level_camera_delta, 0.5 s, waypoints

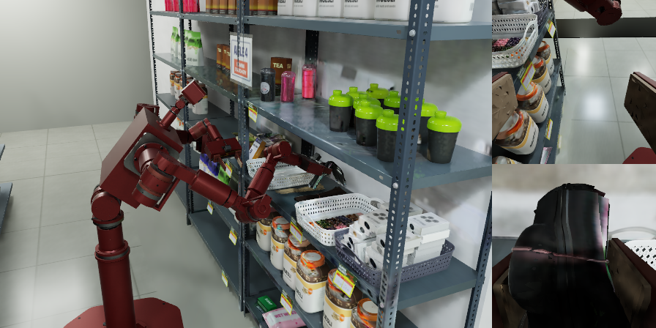R 334 648 1713, 84 38 39, 42 1 -91, 39. L -56 625 1699, 41 41 -81, -90 4 -43, 67. Base. Head -10 51. Camera 814, 0 34 94, 100 0 0

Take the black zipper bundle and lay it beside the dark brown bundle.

R501580492481515533461 L500500500500500500499 B500500500 E499500
